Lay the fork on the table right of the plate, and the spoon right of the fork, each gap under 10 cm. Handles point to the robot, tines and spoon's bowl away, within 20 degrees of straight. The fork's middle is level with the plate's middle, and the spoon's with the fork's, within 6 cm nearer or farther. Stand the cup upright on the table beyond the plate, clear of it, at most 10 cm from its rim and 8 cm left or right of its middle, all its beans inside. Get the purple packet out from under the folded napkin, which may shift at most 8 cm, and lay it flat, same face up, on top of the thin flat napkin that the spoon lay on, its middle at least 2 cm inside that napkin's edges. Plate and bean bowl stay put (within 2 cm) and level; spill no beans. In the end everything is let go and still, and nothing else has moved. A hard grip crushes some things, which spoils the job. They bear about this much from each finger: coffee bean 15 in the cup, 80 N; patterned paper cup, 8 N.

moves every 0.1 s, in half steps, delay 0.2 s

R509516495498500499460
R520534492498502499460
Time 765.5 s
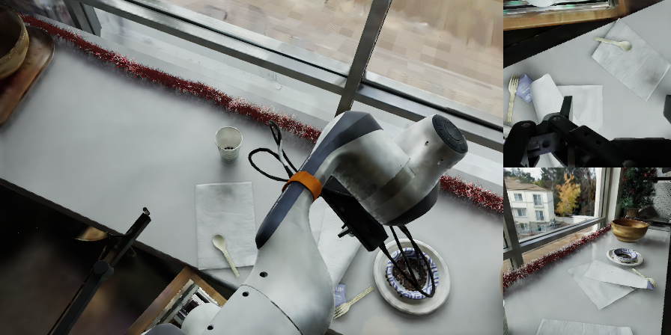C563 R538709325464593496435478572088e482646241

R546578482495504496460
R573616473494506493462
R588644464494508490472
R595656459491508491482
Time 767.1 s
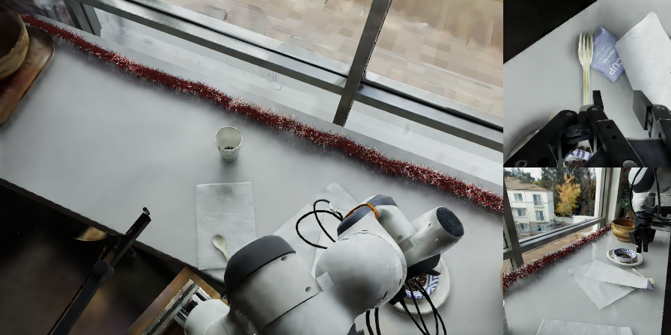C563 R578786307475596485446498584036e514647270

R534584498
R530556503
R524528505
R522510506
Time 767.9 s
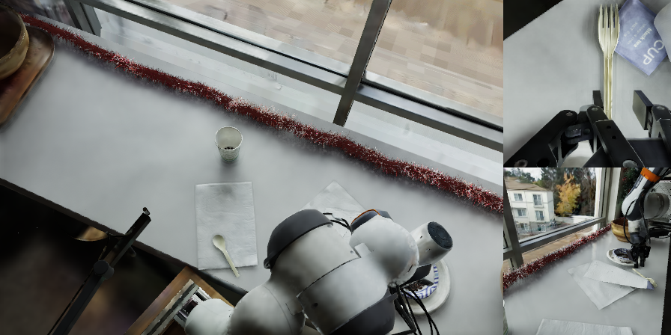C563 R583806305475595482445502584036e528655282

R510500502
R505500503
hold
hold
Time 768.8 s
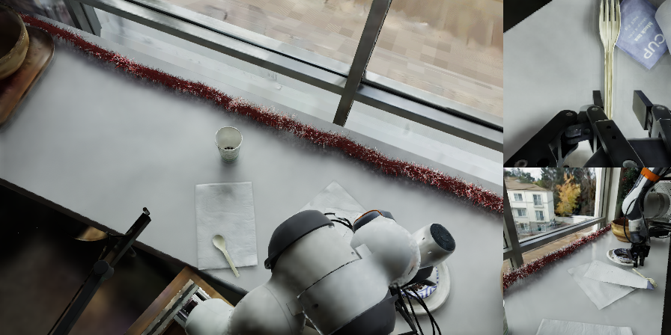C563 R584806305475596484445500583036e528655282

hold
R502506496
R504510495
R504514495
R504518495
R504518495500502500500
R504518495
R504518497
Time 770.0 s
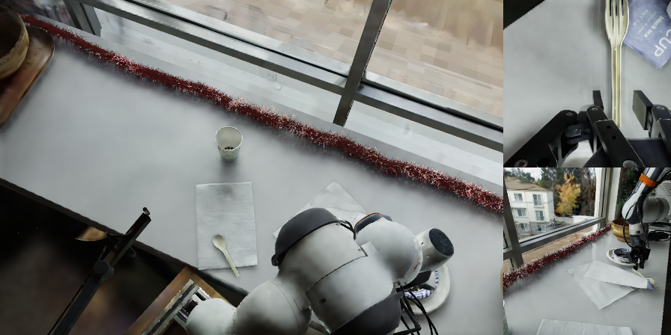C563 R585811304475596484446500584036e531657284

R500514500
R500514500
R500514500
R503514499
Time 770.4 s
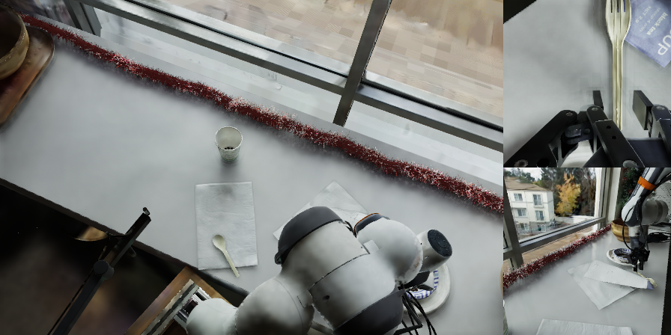C563 R585813304475596484446500584036e533658285

R503514499
R503516499
R502516501
R500518500
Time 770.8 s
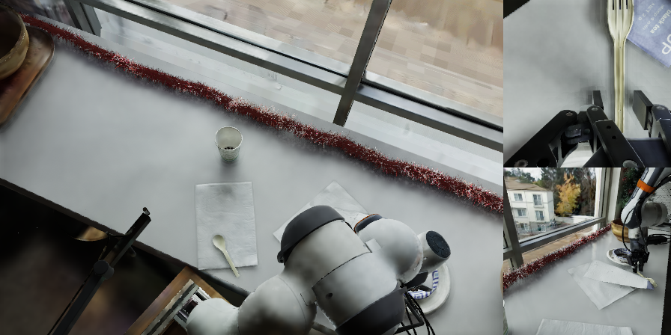C563 R585815304475596484446500584036e534659285

R500500500
hold
R500498500
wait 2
R498496499
R498496499500500500464
R498496499500500500464
R498496499500500500466
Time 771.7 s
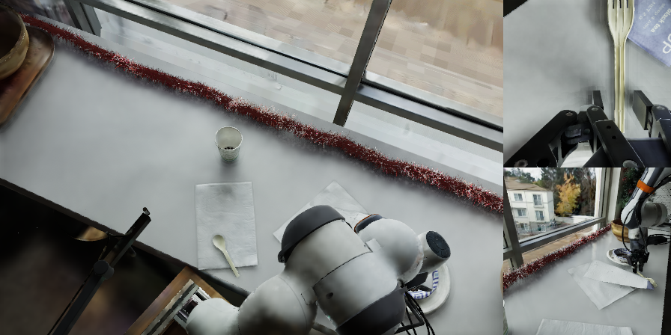C563 R585815304475596484446500584035e534659286

R496498500500500500477
R496498500500500500487
R496498498500500500491
R496498498500500500491
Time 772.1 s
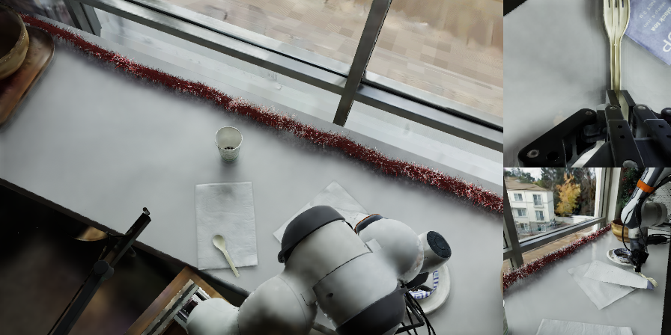C563 R586815304476596484446500584009e534659285

R496498498500500500491
R496498498
R496498498
R496498498
R496498498
R496488498
R496476498
R498452499
R500430500
R499420497
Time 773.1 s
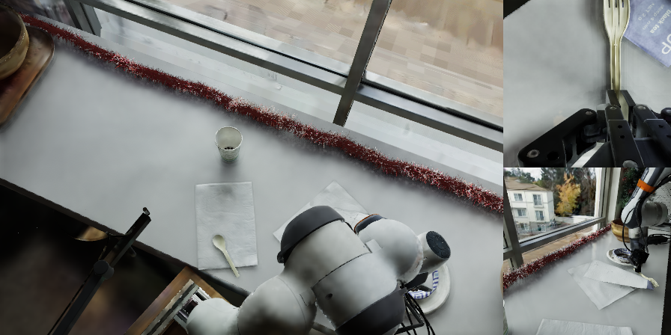C563 R585814304476596485446500584009e533659285

R498418495
R497434492
R496452489
R496472489495500502491
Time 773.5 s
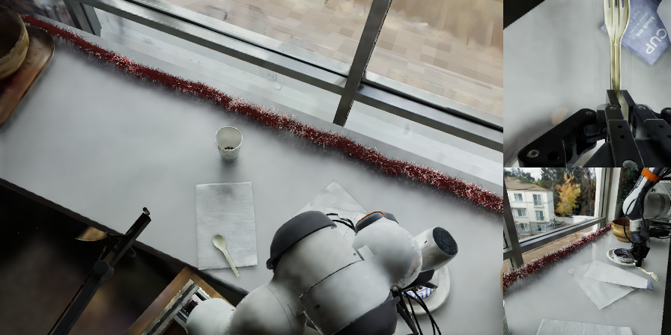C563 R585805305476596486446498584009e529655281

R497484488493502501491
R499490488493502501491
R501490489493502501491
R502490492493500501491
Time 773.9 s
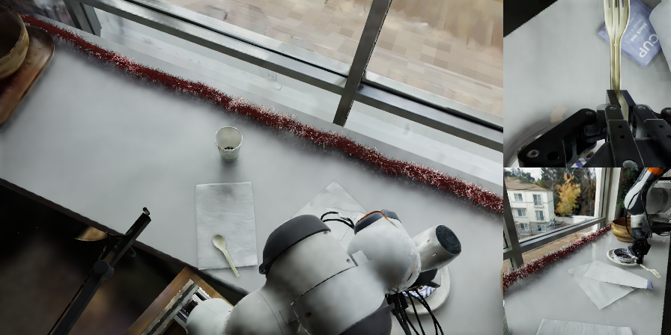C563 R585802305476596487446498584009e526653279

R502490492494500499491
R504490495
R505490498
R504494500
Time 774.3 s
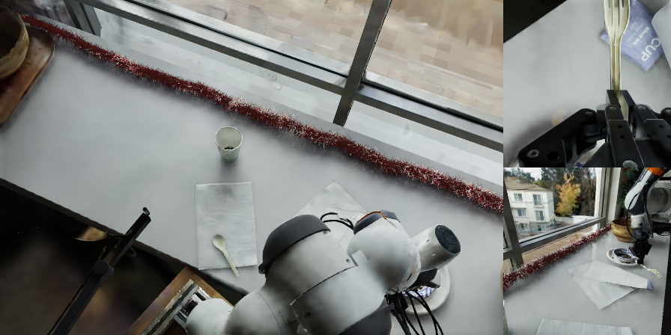C563 R584801304475596485446499584009e526653279

R504496500
hold
hold
hold
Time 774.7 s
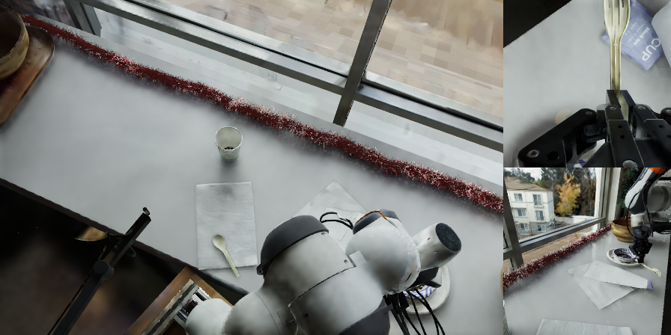C563 R585800304476596484446500584009e525652279

hold
R507500499500514500491
R515498496500526500491
R533492491502558501491
R550490488504586502491
R565488484504608502491
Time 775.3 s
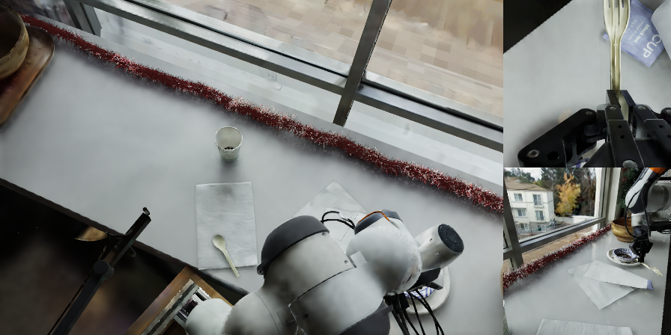C563 R586800303476596484450502587009e525652278

R576492480503620504491
R578498480501626503491
R579504482501628503491
R581510483501630503491
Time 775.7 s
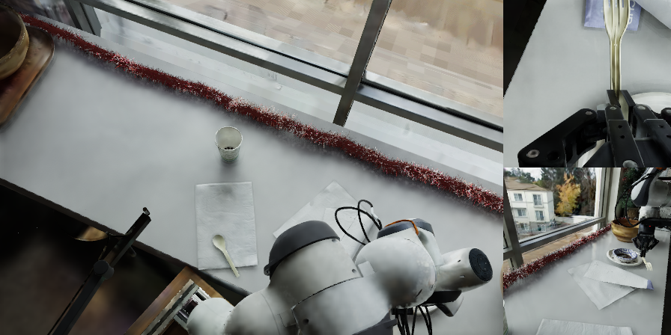C563 R595796300472596501505500600009e527653276

R584512482501630503491
R589516480500630500491
R591518477499630497491
R592520475499632497491
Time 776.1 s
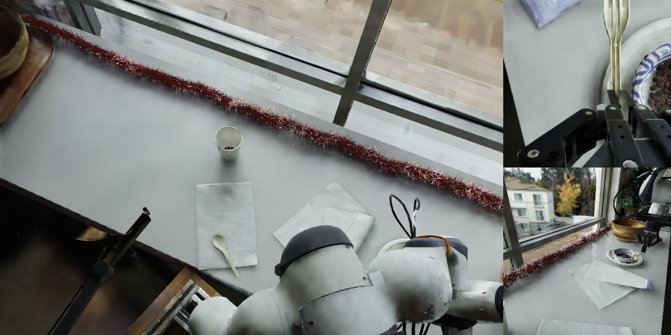C563 R604794298475595517558501581009e530654274

R591520472499632497491
R591522468498632499491
R590522463498634499491
R597528459496632498491
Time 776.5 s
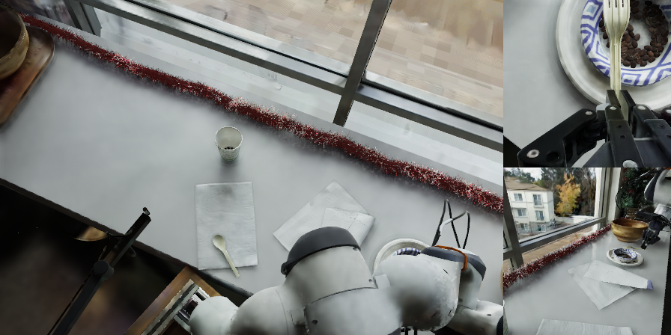C563 R618794295493595529598501520009e532655274

R604532458496632498491
R611570457496600498491
R616606455496568498491
R590618459495538497491
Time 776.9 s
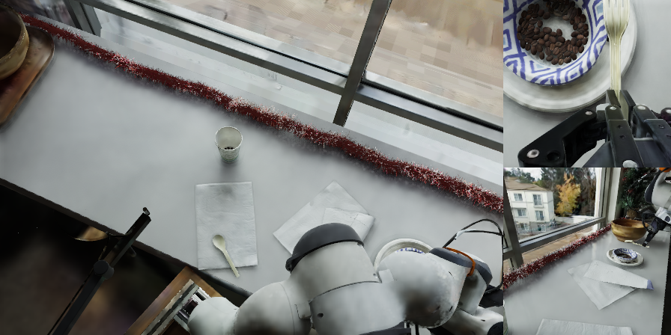C563 R631795291512595528590502456009e535657277

R564620464492522498491
R539596474495512497491
R526568483495506496491
R522540486498504495491
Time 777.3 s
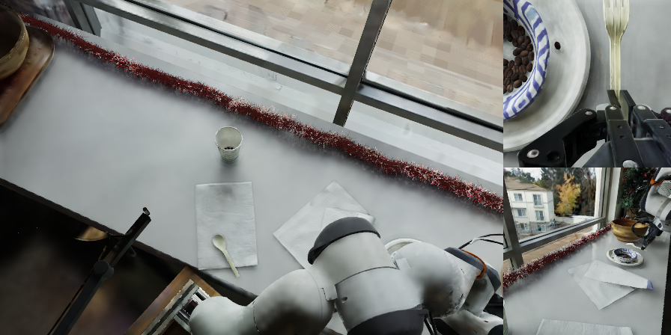C563 R640805288516596525579503439009e544666283

R518522486498502495491
R514516484499502493521
R512516484498502495521
R508518484498502495521
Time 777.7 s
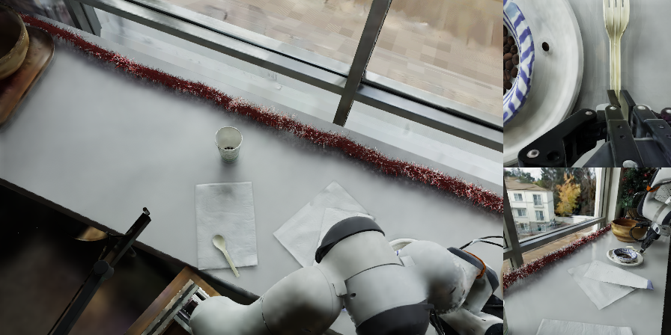C563 R642812288516596523578502437009e548671285

R508518484498502495512
R505518485
R503514488
R503508495
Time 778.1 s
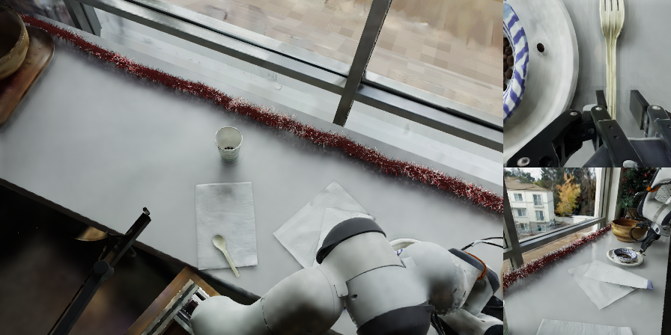C563 R643812287517596523578502437030e549671284

hold
R503496504
R501496503
hold
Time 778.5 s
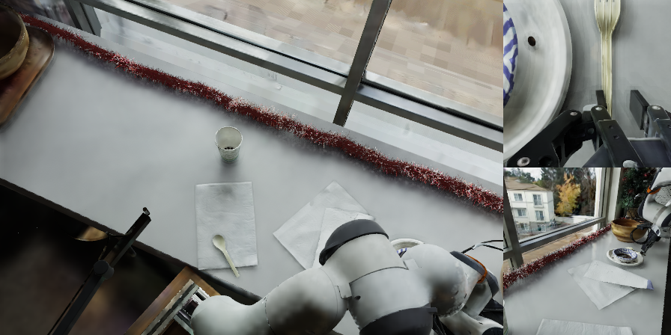C563 R644814285518596523577500437030e550672284

hold
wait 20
R499480502
R499462502
R487420505500498500500
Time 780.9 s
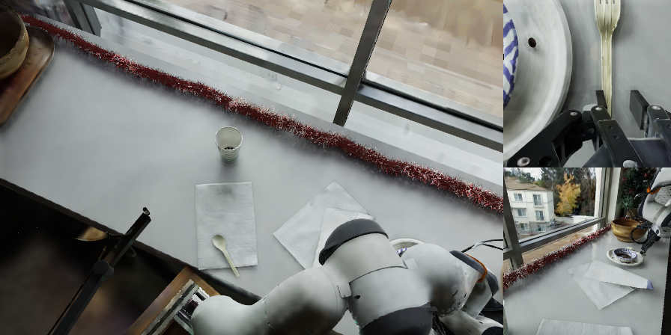C563 R644814285518596522577500437030e550672284

R472382509501494503500
R424376524503486504514
R380382538505478503514
R340406548507470503511
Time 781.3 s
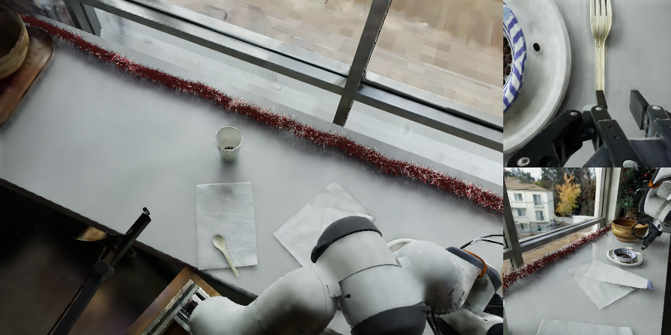C563 R644804285520596521579497438031e544666283

R318426553507466503500
R314444556505464503500
R318456558504462497500
R323468565504462495500
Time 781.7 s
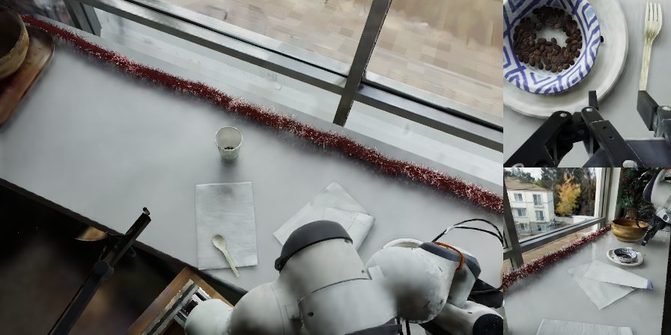C563 R628792292516595526585500448044e530654277

R328476573504462495500
R333480576503460493500
R341482575503460493500
R345484575504462491500
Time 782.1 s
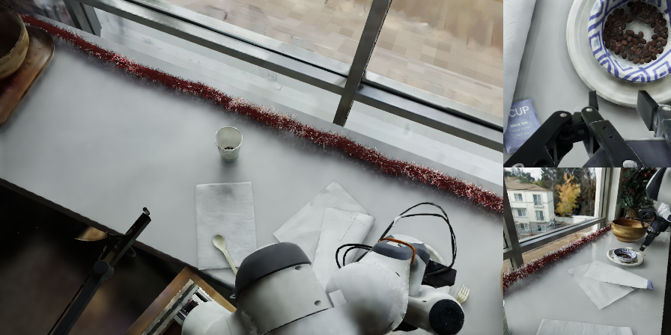C563 R597788304508595531594503466044e513646265

R350484573504462491500
R352484574504462491500
R353484576506464492500
R355484577505466494500
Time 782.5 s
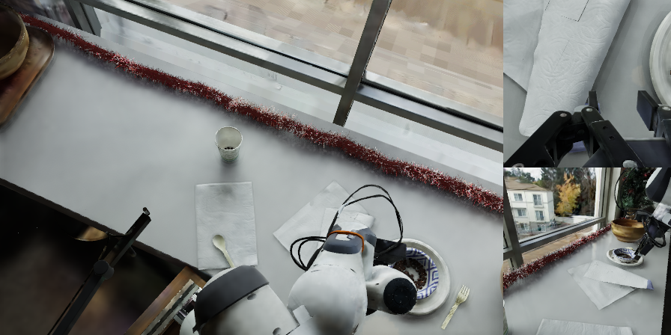C563 R572788316502594533599503486044e502644257

R356484580507466494500
R358484581507468494500
R359486582507468494500
R356492571507468494500
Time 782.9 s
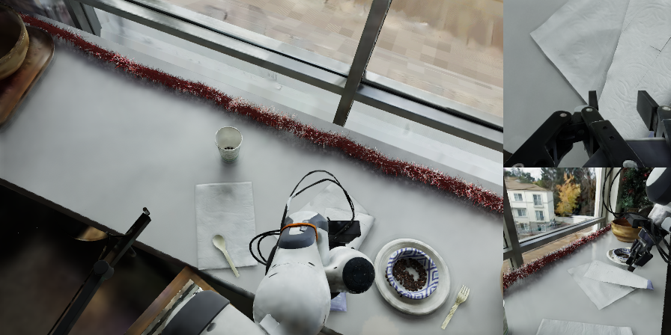C563 R550788326496594535600503504044e496644252

R350498560504466495500e480500506
R346514522504464495500
R346532498502464496500
R394532485502472496500e388510527
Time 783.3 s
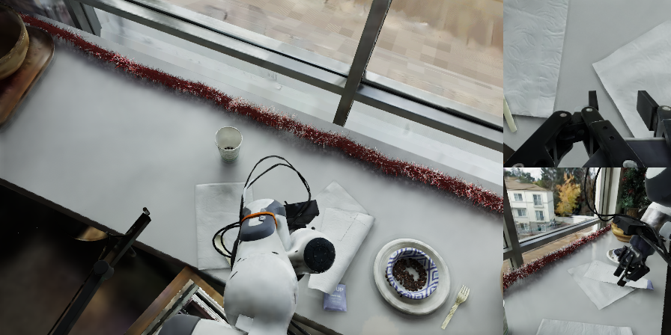C563 R523787339490592537597502523044e493644250

R433528484500480500500e407510523
R474518490497488501500e426508520
R497510496
hold
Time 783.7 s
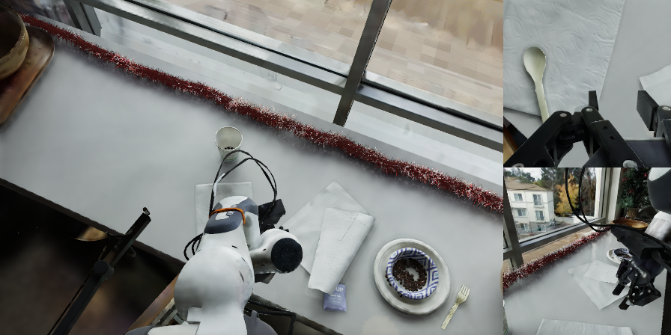C563 R507790338487592536594500534044e483644252

R498500504
R495500506
R493500506
R495498506
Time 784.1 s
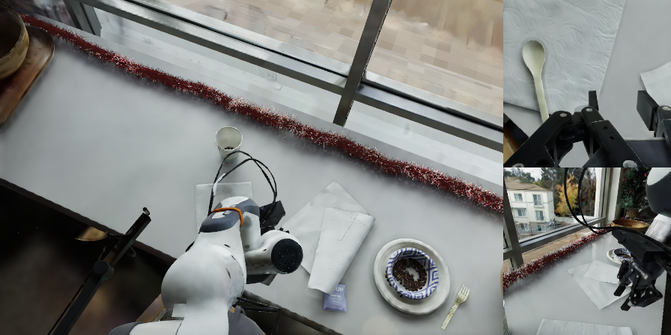C563 R508791337487593536594499535044e479645253

R497498507
R498496508
R498496508
R498496508
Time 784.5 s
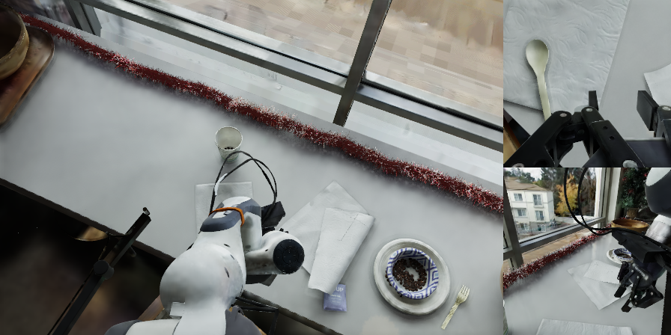C563 R507791337485592535593501536044e478645253

R498496508
R499496506
R500498504
hold
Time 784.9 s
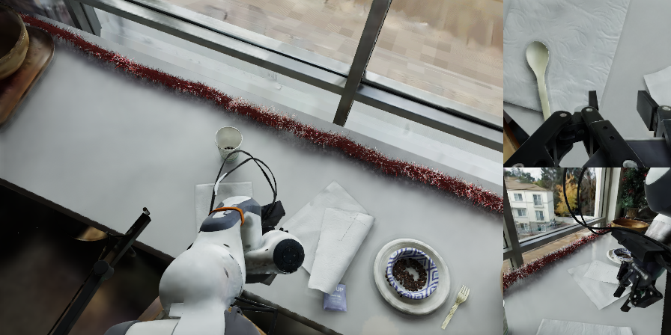C563 R507791337485592536593501536044e478645253

hold
hold
hold
R490508498
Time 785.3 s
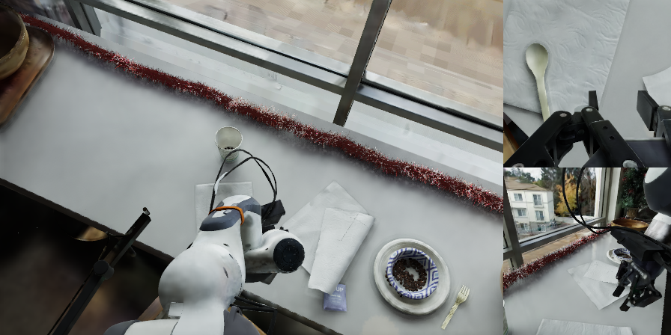C563 R507791338485592536593501536044e477645253

R482514496502498501500
R459530489503492499500
R441548483502488501500
R423564477500484500500
R415576473498482499500
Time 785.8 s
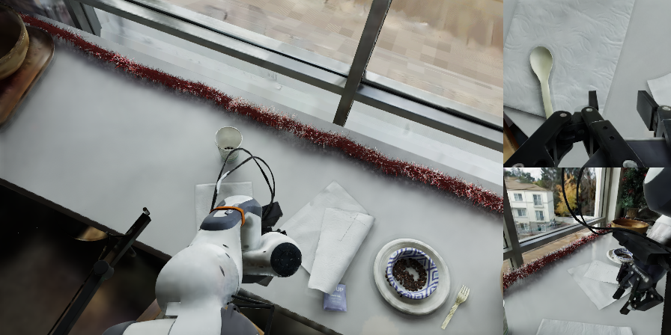C563 R504792338484591539593500537044e477645254

R420576473496484498500
R427574472495484497500
R444566473492488498500
R454560476490490498500
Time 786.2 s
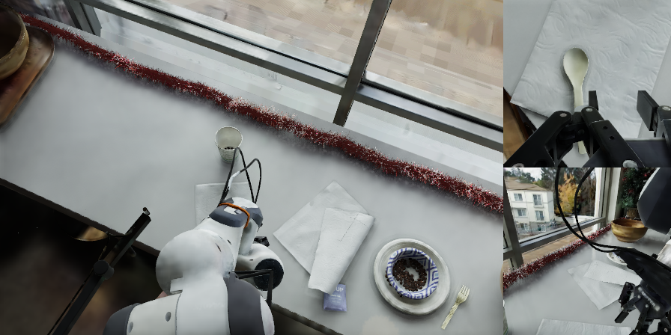C563 R492798336480588542590499544044e480645262

R467548476487492498500
R475540477487494498500
R484530477487496498500
R491522476487498498500
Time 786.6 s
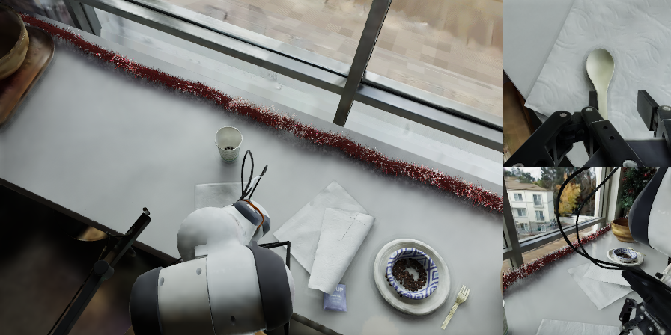C563 R484805335478587544587498549044e487645274

R496518476486498498500
R500514476486498496500
R500514476488498497500
R501514474488498497500
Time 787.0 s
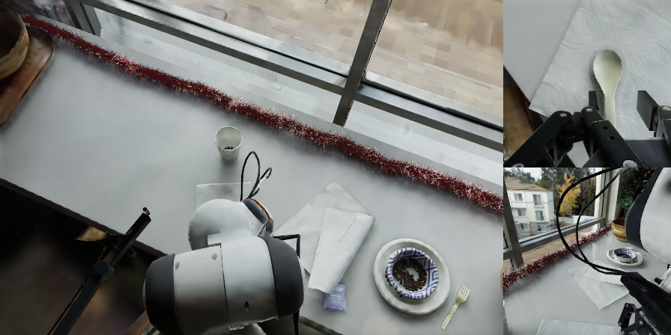C563 R483807335477587543587499550044e491646278

R500512478490498498500
R498508486492500498500
R497504492
hold
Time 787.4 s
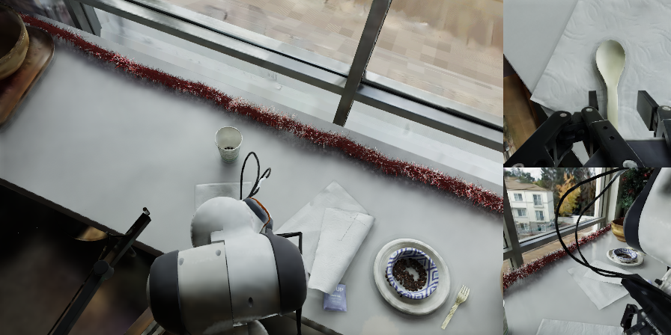C563 R483808332478589539586499550044e492646279

hold
hold
hold
hold
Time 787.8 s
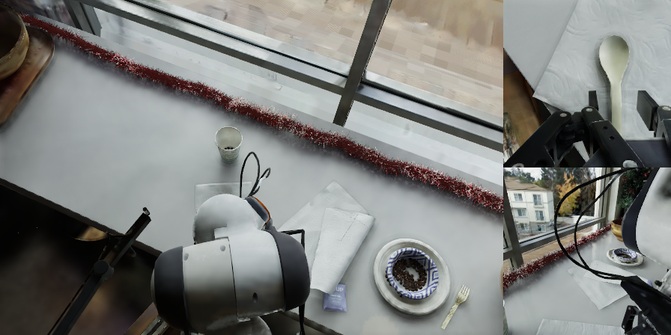C563 R483809332478590538587500550044e493647281

hold
R504498502
R504498502
R505510503
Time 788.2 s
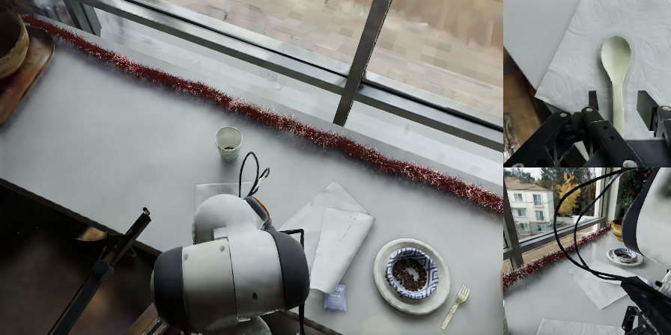C563 R482809332478590538586500550044e493647281

R505522504
R505530503
R502534501
R497530501497498505500
R493522501497498505500
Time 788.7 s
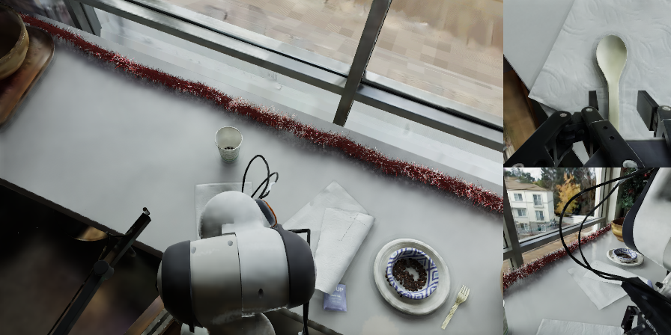C563 R483809332480590539587497550044e495647282

R492514503
R494508504
R496506503
R499506502
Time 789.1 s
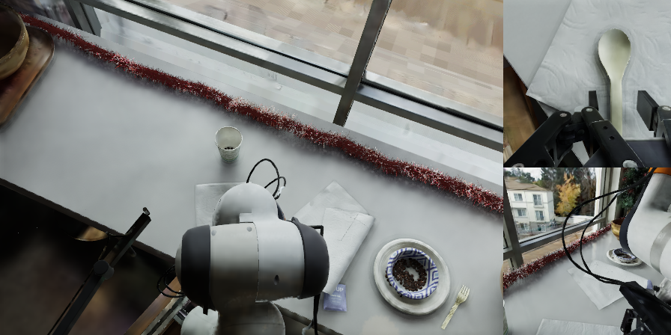C563 R483812332479590538586499551044e501649287

R499506502
R499504502
R499504502
R499502502
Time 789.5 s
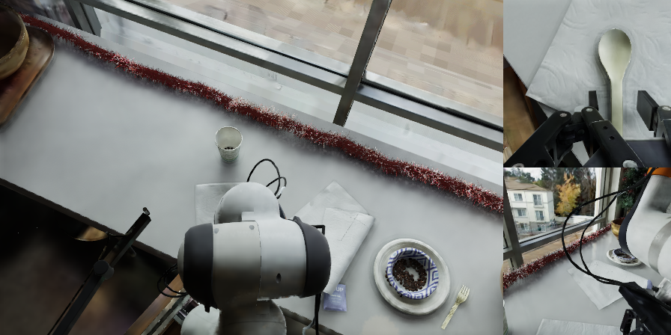C563 R483813332479590538586499551044e501649288

hold
hold
hold
hold
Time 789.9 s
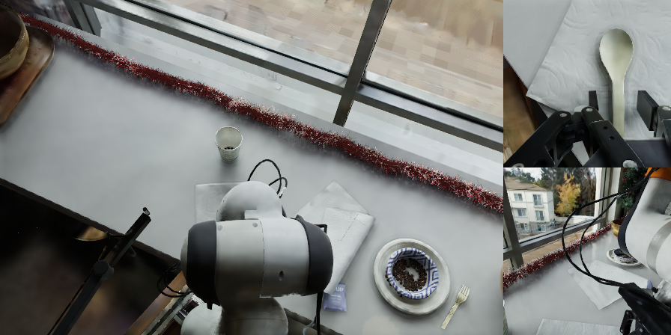C563 R483813332478590537586500551044e502650289

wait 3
R502500496
R502500496498500499460
R502500496498500499460
R502500496498500499460
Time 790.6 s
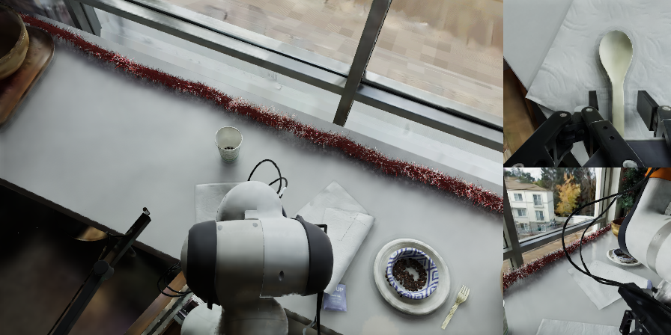C563 R483813332478590538586500551043e502650289

R502500496498500499469
R502500496498500499480
R502500496498500499489
R502500496498500499490
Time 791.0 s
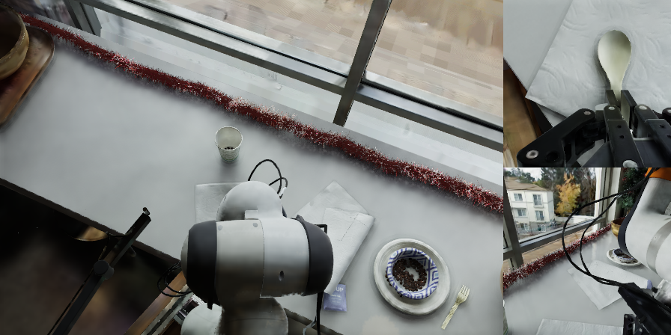C563 R483813332478590538586500551011e502650289

R502500496498500499490
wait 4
R501490498
R501478498
R501456507
R500436520
R502424534
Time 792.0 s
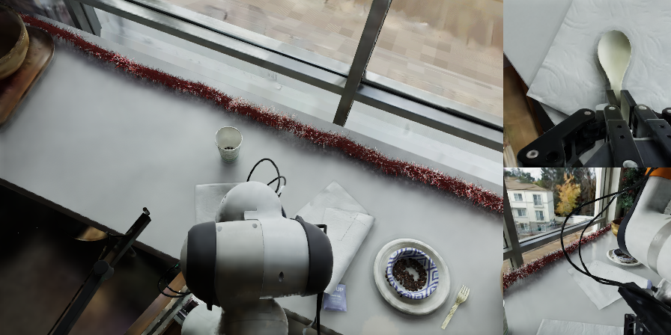C563 R483813332477590537586501551010e502650288

R504420542505504494490
R503432537505504494490e406482391
R498446528506504496490e437490417
R495466515
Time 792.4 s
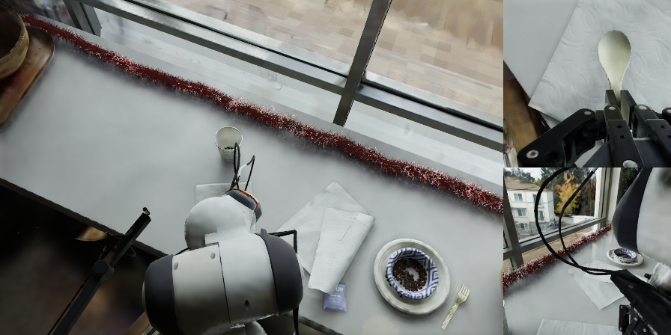C563 R484805336477591535586502552010e490646277

R494482508
R492492503
R490494502
R488496501
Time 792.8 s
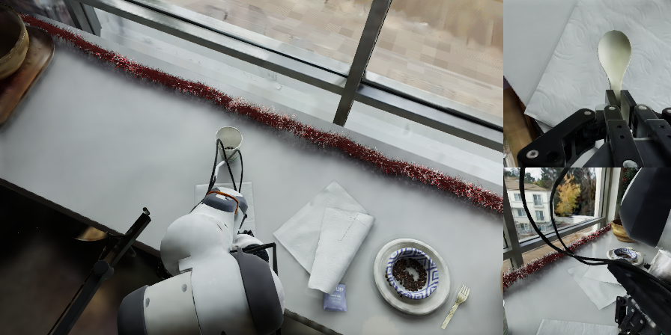C563 R484800339480591537586499551010e484645269

R486496502
R486496502
R488496501
R492496503
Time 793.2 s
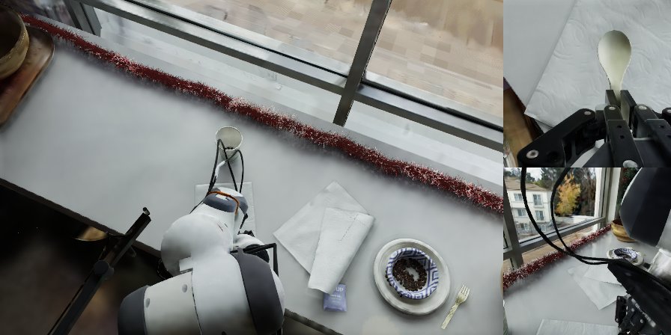C563 R484800339479591537587499550010e484645269

R496496503
hold
hold
hold
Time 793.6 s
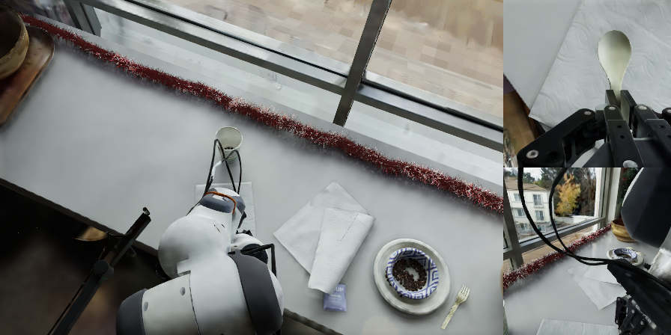C563 R483800339479590537587500550010e483645268

hold
hold
hold
hold
